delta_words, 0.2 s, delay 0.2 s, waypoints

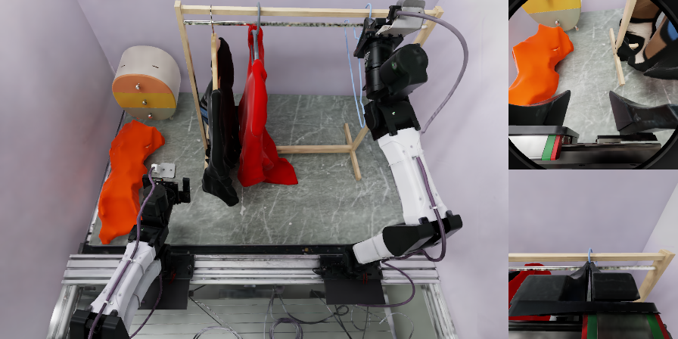R 279 371 616, 0 -37 93, 100 -2 -1, 4. L -244 846 434, -2 32 95, 100 9 -1, 88. Camera 949, 3 86 50, 100 -4 0

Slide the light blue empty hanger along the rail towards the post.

R right 19 down 5 near 5 tipnear 1 ccw 2 tipleft 1 close 4 L right 0
